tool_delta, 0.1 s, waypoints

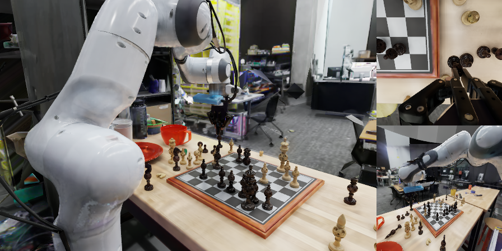R 132 285 973, 2 100 1, -66 1 75, 9. Camera 395, 0 25 97, 100 1 0

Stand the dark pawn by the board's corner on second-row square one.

R585467428499502500491
